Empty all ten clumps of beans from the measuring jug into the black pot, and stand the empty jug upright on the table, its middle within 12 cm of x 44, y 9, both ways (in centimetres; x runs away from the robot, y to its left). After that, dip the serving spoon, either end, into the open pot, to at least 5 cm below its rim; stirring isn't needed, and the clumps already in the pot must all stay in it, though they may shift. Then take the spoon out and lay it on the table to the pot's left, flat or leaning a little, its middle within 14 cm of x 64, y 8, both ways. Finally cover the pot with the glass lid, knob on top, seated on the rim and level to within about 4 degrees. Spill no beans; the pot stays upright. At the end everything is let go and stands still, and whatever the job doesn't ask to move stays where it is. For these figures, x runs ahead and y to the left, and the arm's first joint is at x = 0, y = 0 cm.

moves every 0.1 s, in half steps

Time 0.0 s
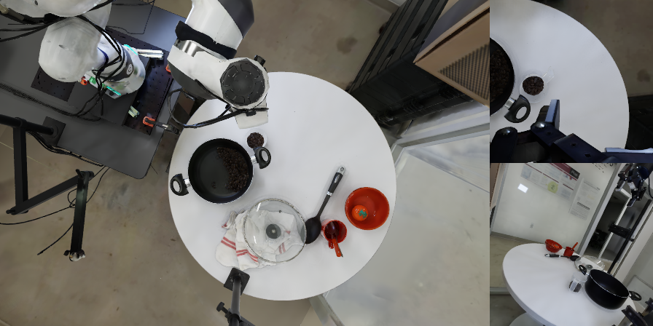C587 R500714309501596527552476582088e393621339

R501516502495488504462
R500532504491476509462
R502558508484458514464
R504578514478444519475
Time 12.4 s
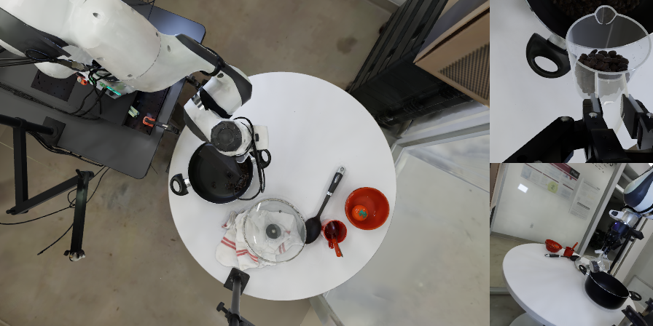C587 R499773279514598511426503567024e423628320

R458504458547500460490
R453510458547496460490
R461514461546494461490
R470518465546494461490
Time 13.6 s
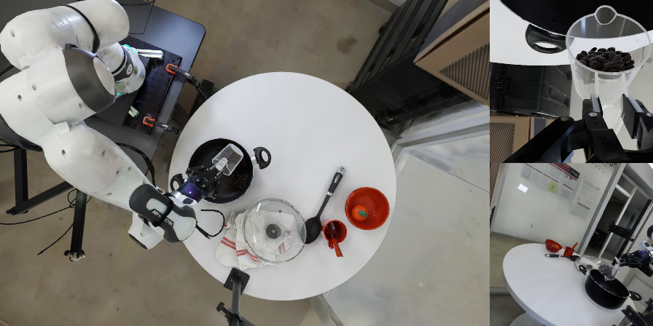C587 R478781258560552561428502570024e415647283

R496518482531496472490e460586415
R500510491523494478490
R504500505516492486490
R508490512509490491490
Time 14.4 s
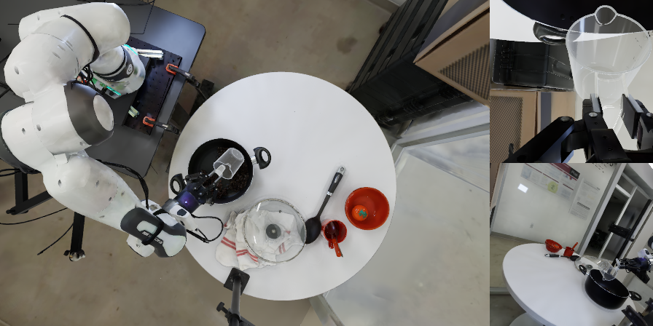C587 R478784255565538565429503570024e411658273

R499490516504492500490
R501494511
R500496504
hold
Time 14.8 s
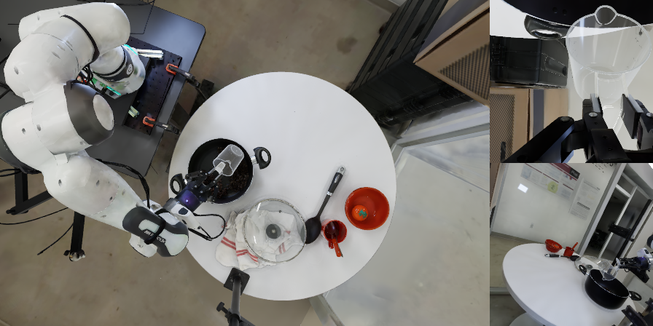C587 R478783257563537568426502568024e411658273

hold
hold
hold
hold
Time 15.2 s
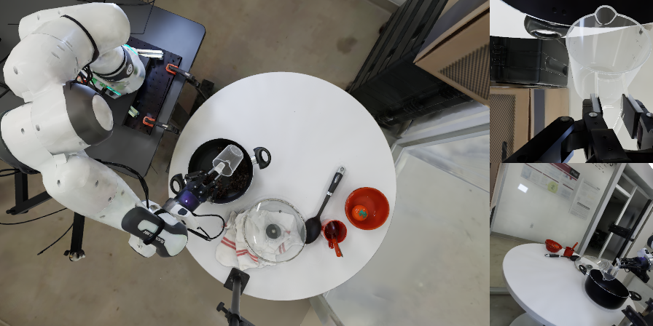C587 R478782256563537568427501568024e410658273

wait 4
R510494511489502510490
R519486522478502519490
R534474539461502534490
R544458556447502547490
R556444577434502558490
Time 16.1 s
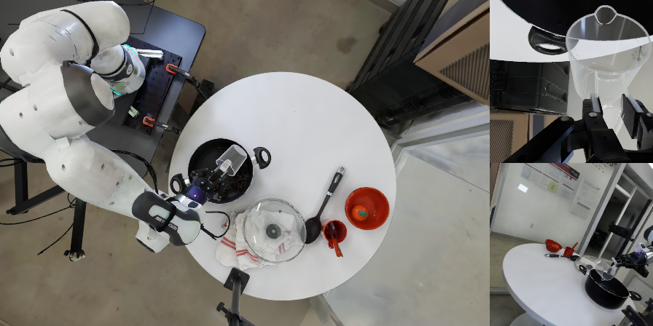C587 R484783259556556561426500567024e415649282

R559434592427502561490
R561434606423504563490
R556442613422504564490
R543456610424500560490
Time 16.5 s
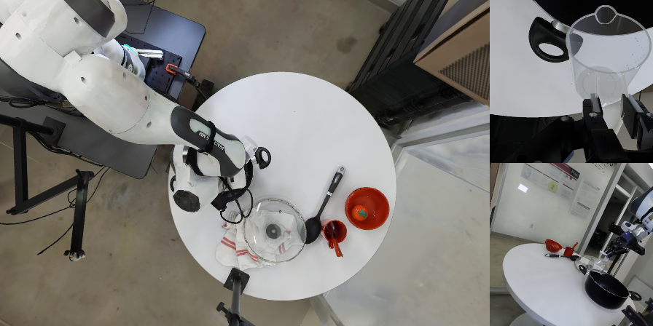C587 R496776271535585540425500566024e422633305

R522470580442500541490
R517480565449500533490
R507488539460502523490
R510494540457496525490
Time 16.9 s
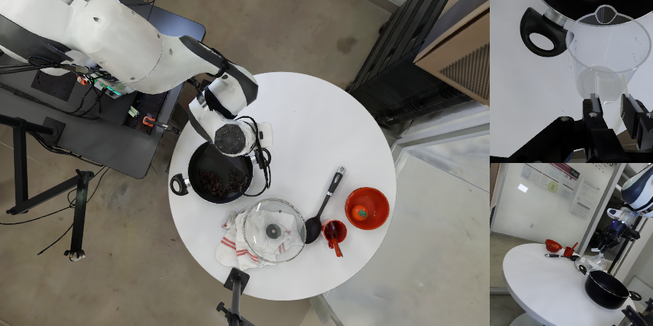C587 R504773285511598513423501563024e424628320

R510494535462496518490
R521496554457490522490
R520494546467492515490
R526502565457482522490
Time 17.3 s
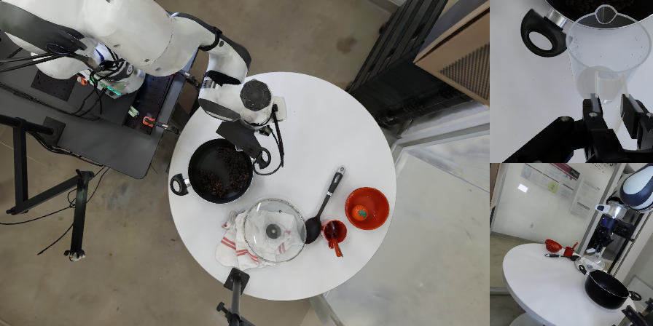C587 R507773293499600493419503558024e428629324

R533510579448474531490
R542536593438468534490
R552560606436466533490
R553596603436466528490
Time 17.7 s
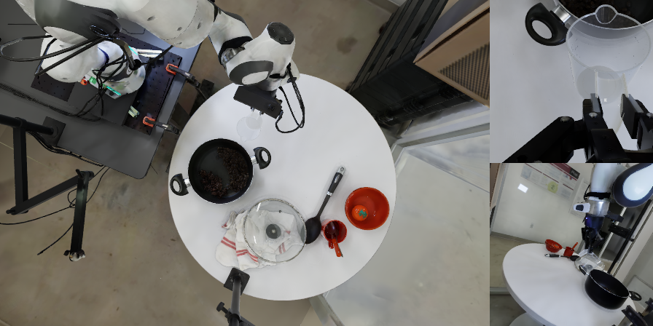C587 R511777307487592462409505542024e437633331

R549624594438468527490
R548646583440470524490
R548658577442470523490
R546658565450476517490
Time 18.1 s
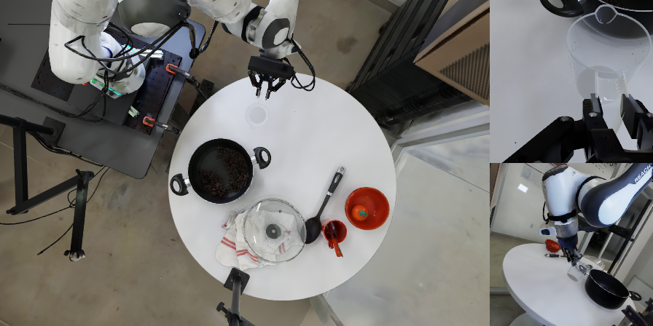C587 R516795322486574435403503525024e458649341

R544652556456480514490
R538632537469488510490
R533614522477494507490
R528584507486496504490
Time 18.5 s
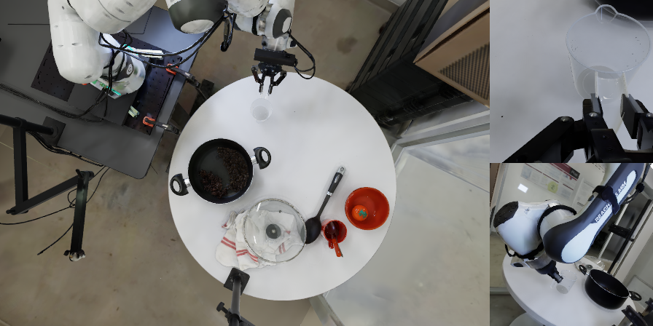C587 R519814329487563423402502518024e470670352

R522560500490498502490
R516534497494498501490
R511518499
R507508501
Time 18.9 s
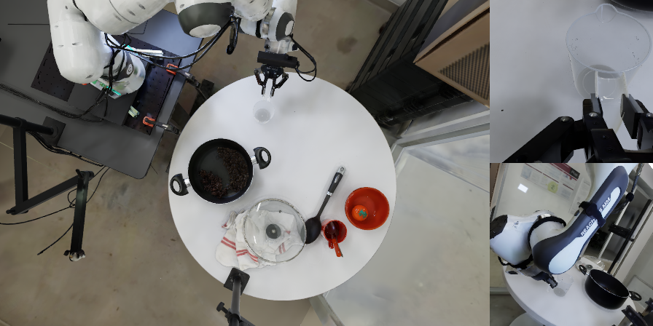C587 R521820329486561422402502519024e473678353

R502506504
R499506503
R499506503
R499506503
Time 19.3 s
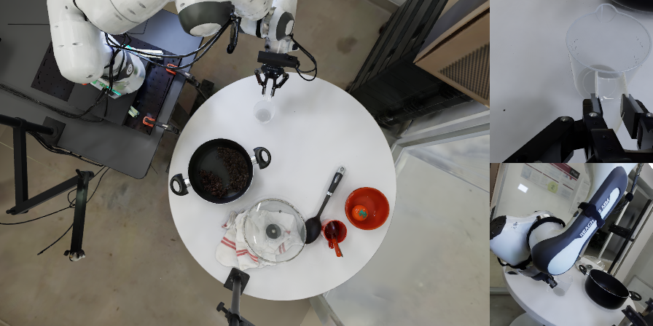C587 R522820329487560421402502518024e473678354

R497506504
R499506503
R498506501
R498506501
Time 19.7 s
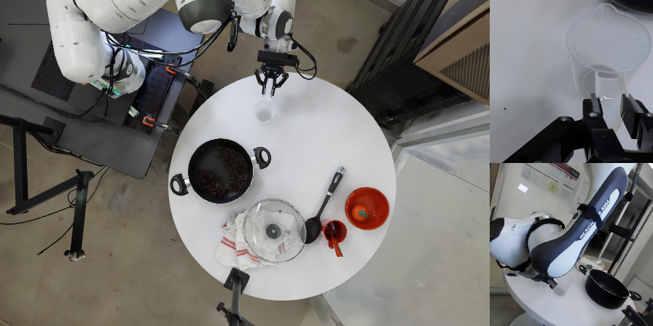C587 R522820329488559420401502517024e473678356

R498506501
R498506501
R496506502
R496506502
R496504502503502501528
R496504502503502501528
R497500504503502501528
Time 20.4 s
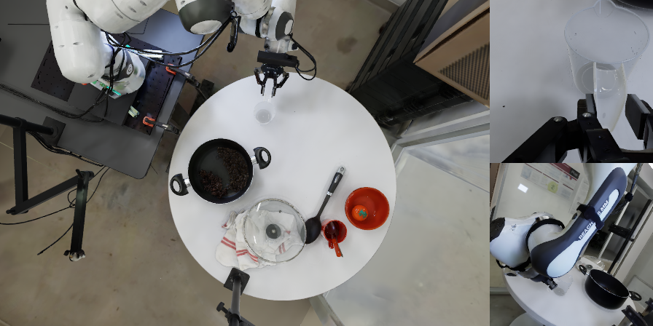C587 R521821329487560421402502518037e473679356

R498486501501500502519
R503458507502500499510
R506434513504500498500
R509400514509502496500
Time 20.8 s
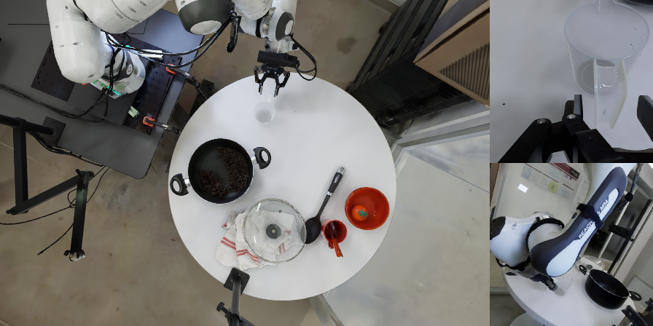C587 R522820330487562422402503519052e472677355

R509370514515502495500
R515366480524504491500
R519374447533506486500
R526398395542508482500
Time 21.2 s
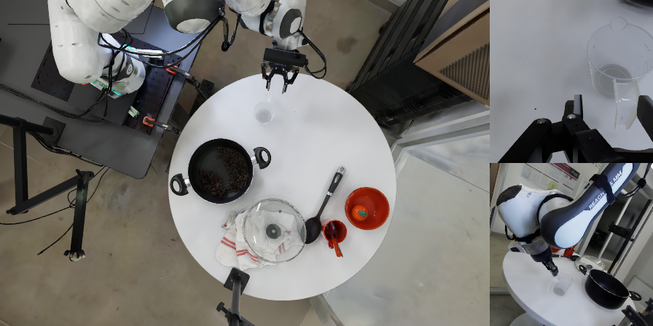C587 R528809330489570429402506521052e469667351

R528420358551510481500
R534436333556512478500
R537444325557512475500
R542450332554510474500
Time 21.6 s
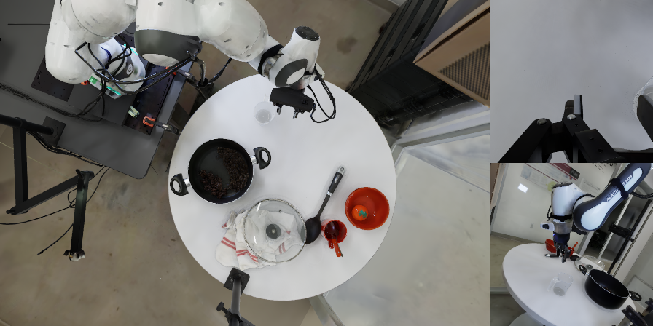C587 R539801303496590456406512532052e462656327

R544454344552508475500
R549472355543504473480
R558486360535502472480
R564514364521498470483
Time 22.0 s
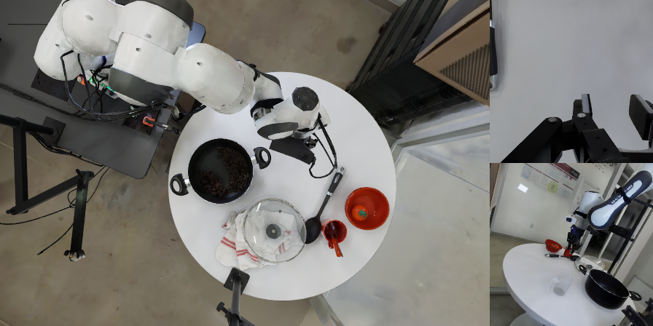C587 R546796275510597476411519540035e456657308

R568542368511494468493
R573562368502492468500
R575572369498492468500
R579572359494492465500
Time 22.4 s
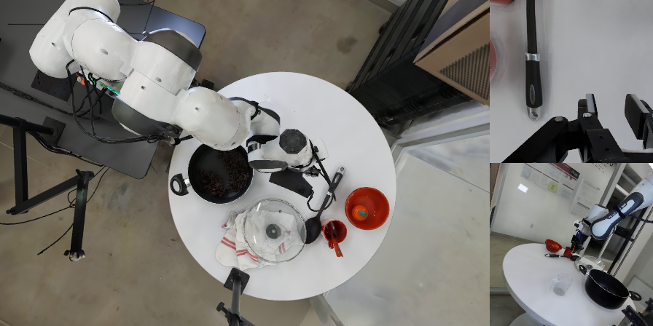C587 R554803253527594479415534540032e456670295

R582572351492492464500
R580572360492492464500
R580574374493494466500
R575570411494494469500
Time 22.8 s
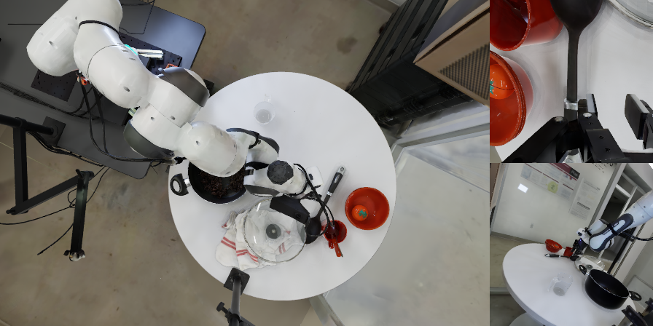C587 R561814231543587476421549537032e456690285

R572566442496494473500
R561550471497496479500
R551532487497496484500
R540514496498496490500
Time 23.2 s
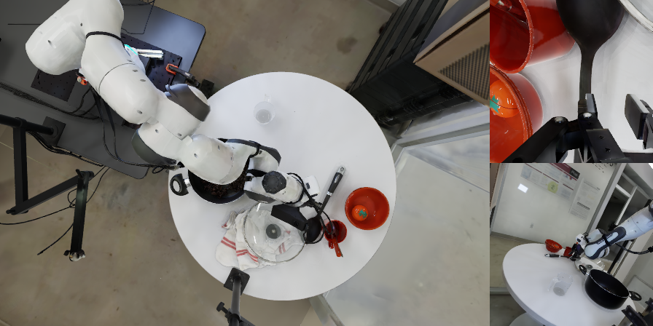C587 R566823225552582475426557536032e454707282

R534498502497496495500
R526490503
R520488506
R518490509
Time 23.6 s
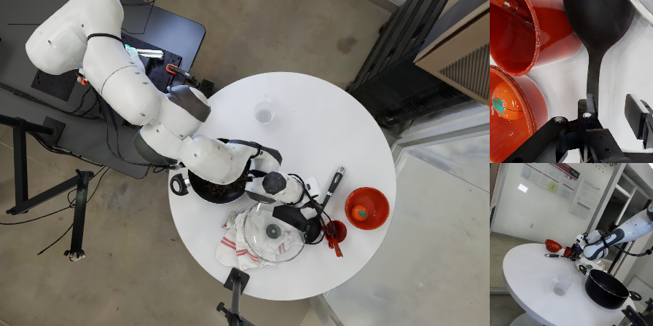C587 R568823224554581474428559535032e455710282

R517492512
R512496512
R508500507
R502502504
